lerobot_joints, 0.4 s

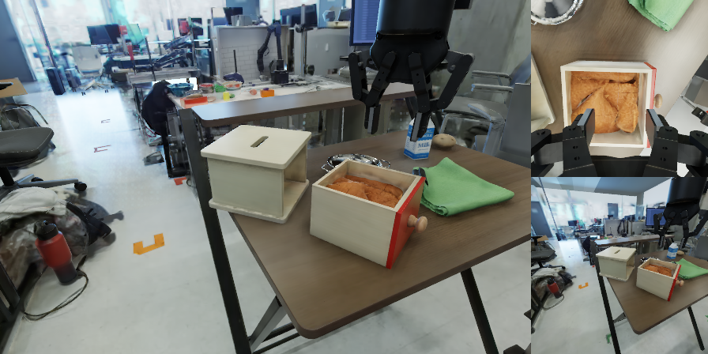R joints -176 -71 102 -121 -90 63, 564 176 169, 0 0 -100, -85 -52 0, 46. Camera 276 464 286, 84 -31 -45, -36 -93 -3
{"j1.pos": -175.8, "j2.pos": -70.7, "j3.pos": 102.1, "j4.pos": -121.4, "j5.pos": -89.9, "j6.pos": 62.9, "grip.pos": 54}

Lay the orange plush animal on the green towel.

{"j1.pos": -173.3, "j2.pos": -66.7, "j3.pos": 101.2, "j4.pos": -124.5, "j5.pos": -89.8, "j6.pos": 66.6, "grip.pos": 54}
